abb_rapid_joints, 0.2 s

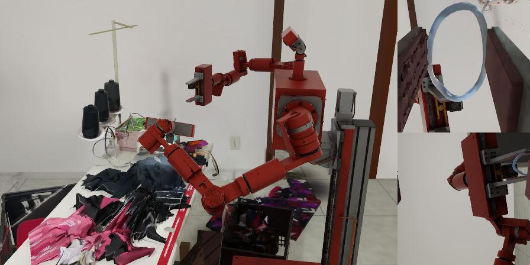R joints -11 47 5 -113 157 2 14, 415 -60 423, 32 95 0, 0 0 -100, 65. L joints 23 68 -52 -75 76 -74 54, 439 122 331, 7 -93 -36, 99 3 13, 28. Camera 124 1705 904, 13 -93 -34, -99 -14 0
T_ROB_R: MoveAbsJ [-11.0,47.3,4.6,-112.7,157.1,2.1,14.4], vmax, fine, tool0;
T_ROB_R: g_MoveTo 65.1;
T_ROB_L: MoveAbsJ [23.0,68.3,-52.2,-74.8,75.8,-73.5,53.7], vmax, fine, tool0;
T_ROB_L: g_MoveTo 28.0;

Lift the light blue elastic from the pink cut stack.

T_ROB_R: g_MoveTo 65.4;
T_ROB_L: MoveAbsJ [24.9,72.0,-52.7,-79.2,78.1,-64.7,46.5], vmax, fine, tool0;
T_ROB_L: g_MoveTo 22.2;
